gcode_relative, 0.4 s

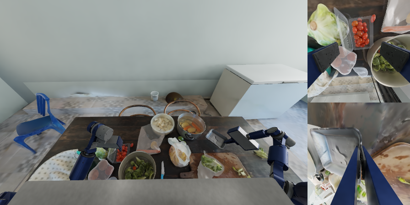R 508 -584 104, 29 26 -92, -68 -63 -39, 2. L 426 259 185, 14 -1 -99, -7 -100 0, 86. Base. Camera 115 -2 858, 76 -1 -65, -1 -100 0

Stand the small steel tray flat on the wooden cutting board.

T1 G91 G1 X-83.9 Y-0.7 Z25.4 A0.0 B-0.6 C-12.7 S0.0
M100 (base) 0.1 0.0 0.0
